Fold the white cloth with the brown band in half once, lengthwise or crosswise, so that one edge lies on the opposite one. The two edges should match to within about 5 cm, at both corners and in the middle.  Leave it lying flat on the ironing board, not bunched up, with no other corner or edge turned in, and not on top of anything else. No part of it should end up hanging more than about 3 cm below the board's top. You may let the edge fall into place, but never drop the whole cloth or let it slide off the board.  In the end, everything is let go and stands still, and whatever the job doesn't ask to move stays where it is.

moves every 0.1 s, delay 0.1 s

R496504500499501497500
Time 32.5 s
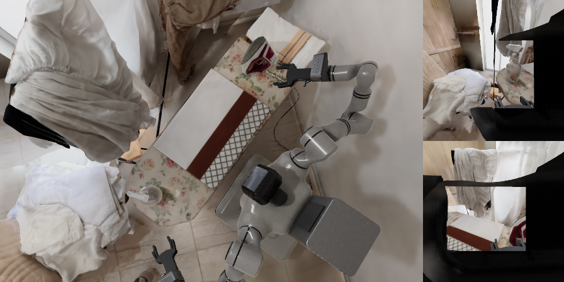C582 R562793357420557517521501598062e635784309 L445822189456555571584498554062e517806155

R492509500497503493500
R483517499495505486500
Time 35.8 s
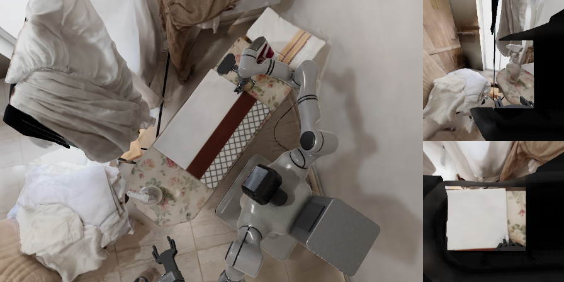C582 R531843359500600500559500581009e581766346 L445822189456555571584498554062e517806155

R500500500500500500492
hold
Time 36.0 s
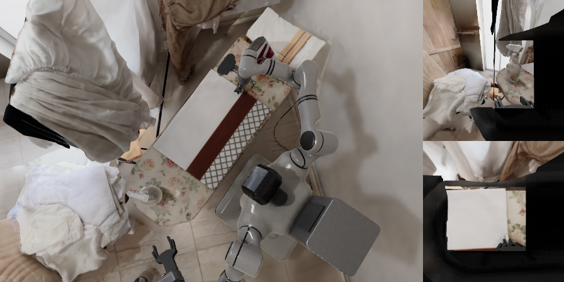C582 R531843358500600500559500581009e581766346 L445822189456555571584498554062e517806155

hold
hold
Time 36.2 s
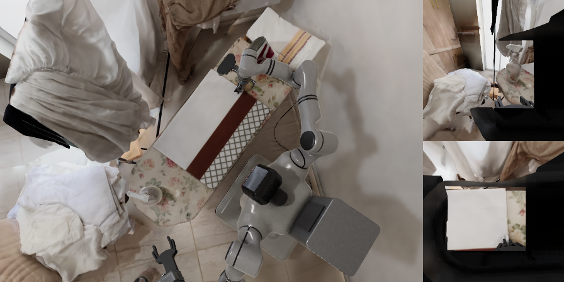C582 R531843359500600500559500581009e581766346 L445822189456555571584498554062e517806155

hold
R500493499
R499487499
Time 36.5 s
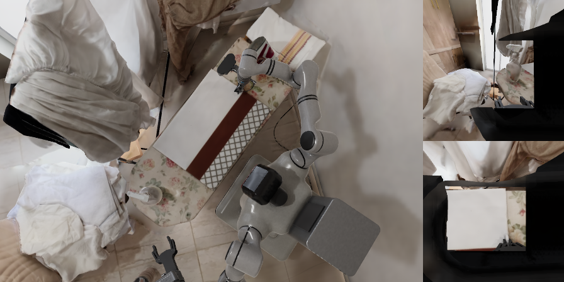C582 R532842358500600500559500581009e581766346 L445822189456555571584498554062e517806155

R497471497
R496458495
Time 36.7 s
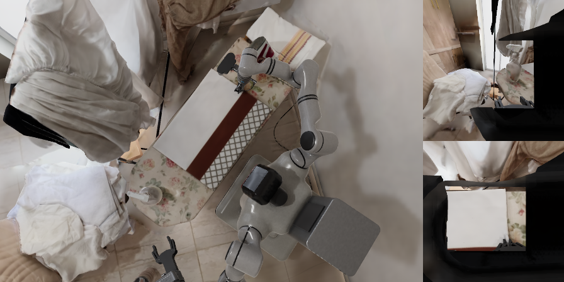C582 R531835357500600499559500581009e580762347 L445822189456555571584498554062e517806155

R491447491
R488443486
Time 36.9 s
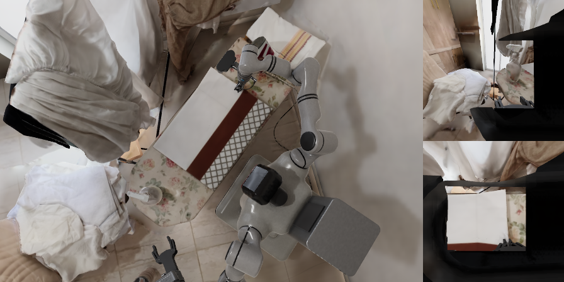C582 R529824355501600499559500581009e577757347 L445822189456555571584498554062e517806155

R483443479500500502492
R481446475500500503492e484463496
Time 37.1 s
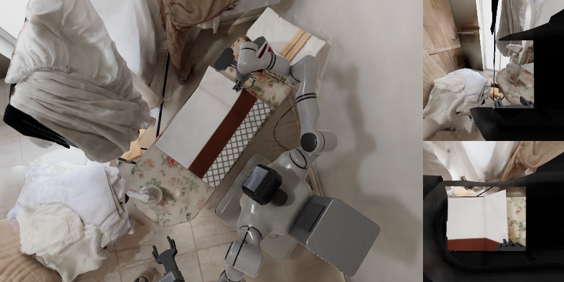C582 R526812350499600499560501580009e573750346 L445822189456555571584498554062e517806155

R477451470500499503492e482463493
R474454467501499504492
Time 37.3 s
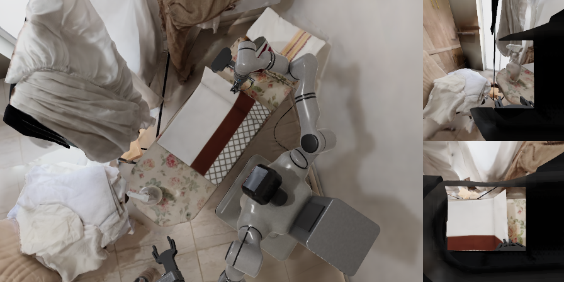C582 R522805345498600499560502580009e570745345 L445822189456555571584498554062e517806155

R470461461500499504492
R468466458500499504492
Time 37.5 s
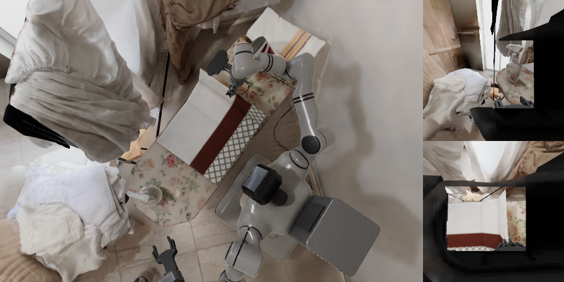C582 R516796338495600499560504580009e565740343 L445822189456555571584498554062e517806155

R466474453500499504492e473475482
R465480451499499504492e475475479
